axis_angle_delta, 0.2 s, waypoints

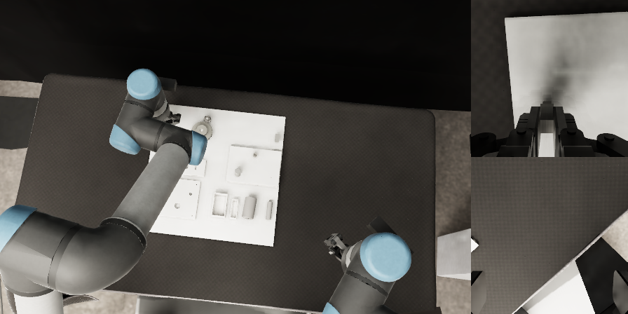R 323 -254 316, -2 -1 -100, -67 -75 2, 85. L 677 254 39, 0 0 -100, -4 -100 0, 9. Camera 246 -26 1381, 26 4 -97, 13 -99 0

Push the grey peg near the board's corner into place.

left position: 0.0 0.0 2.1; rotation: 0.07 0.26 -0.96 0.1; gripper: 0.0
